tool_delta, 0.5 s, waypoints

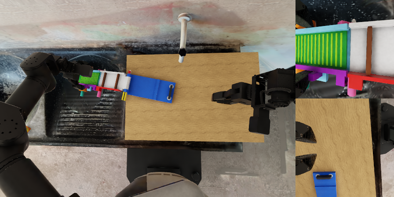R 209 730 78, -41 91 -4, -90 -39 19, 24. L -407 925 225, 13 99 -3, -20 -1 -98, 87. Camera 890, -9 99 12, 100 9 0

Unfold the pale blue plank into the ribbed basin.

R500500500500500500501 L502499506501503500460
